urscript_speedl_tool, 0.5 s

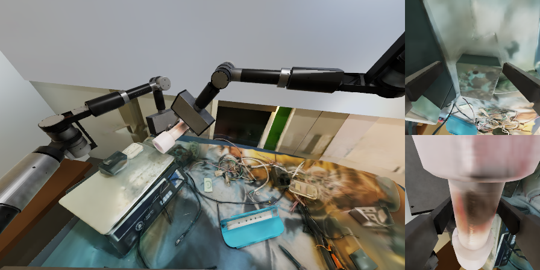R -97 369 468, -50 82 28, 70 57 -43, 47. L -176 501 527, 9 97 -24, 60 14 79, 74. Base. Head 0 42. Camera 582, 0 65 76, 100 0 0

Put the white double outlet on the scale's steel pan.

speedl(in_tool([-0.494, -0.004, 0.128, 0.06, -0.32, -0.24]), a=5) # right
rq_move(245) # right
speedl(in_tool([0.000, 0.000, 0.000, 0.00, 0.00, 0.00]), a=5) # left
rq_move(24) # left
set_base([0.000, 0.000, 0.000])
set_head([0.00, 0.00])
